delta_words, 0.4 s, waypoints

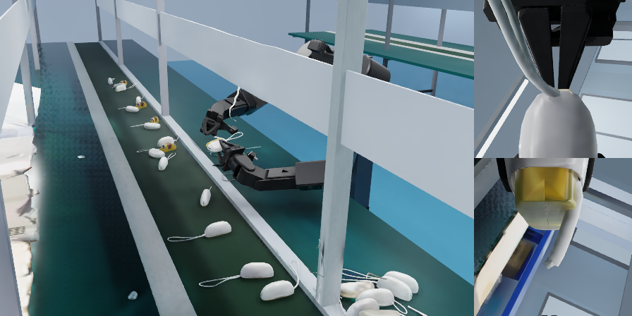R -116 566 1829, -21 21 -96, 31 -91 -27, 1. L -62 599 1784, -57 -41 71, -32 91 27, 29. Camera 808, 0 34 94, 100 0 0

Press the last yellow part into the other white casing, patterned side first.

R right 20 down 14 near 17 tipaway 0 open 2 L left 1 up 6 away 3 tipaway 0 close 13
